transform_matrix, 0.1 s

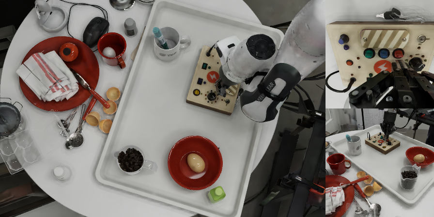R 489 -137 63, 20 1 -98, -5 100 0, 0. Camera 485 363 1427, 10 -26 -96, -94 -35 0
matrix: -0.978 -0.054 0.201 0.489 -0.052 0.999 0.014 -0.137 -0.202 0.003 -0.979 0.063; gripper: 0.000

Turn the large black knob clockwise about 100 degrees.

matrix: -0.968 -0.182 0.176 0.494 -0.181 0.983 0.020 -0.130 -0.176 -0.013 -0.984 0.074; gripper: 0.040
